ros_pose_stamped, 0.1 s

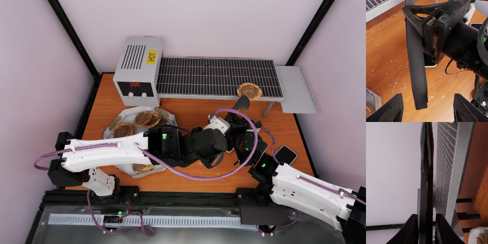R 259 -162 242, 98 18 -5, -6 4 -100, 14. L 123 -83 291, 54 -50 -68, -68 -73 0, 46. Camera -147 1 851, 52 2 -85, 2 -100 -2
right_pose: {position: {x: 0.2590, y: -0.1623, z: 0.2417}, orientation: {x: -0.546, y: 0.478, z: -0.426, w: 0.540}}
right_gripper: {position: 0.0141}
left_pose: {position: {x: 0.1232, y: -0.0825, z: 0.2914}, orientation: {x: 0.854, y: -0.334, z: 0.372, w: 0.146}}
left_gripper: {position: 0.0459}

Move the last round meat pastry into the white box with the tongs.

right_pose: {position: {x: 0.2549, y: -0.1706, z: 0.2294}, orientation: {x: -0.524, y: 0.488, z: -0.448, w: 0.535}}
right_gripper: {position: 0.0000}
left_pose: {position: {x: 0.1425, y: -0.0921, z: 0.2640}, orientation: {x: 0.867, y: -0.293, z: 0.379, w: 0.134}}
left_gripper: {position: 0.0451}
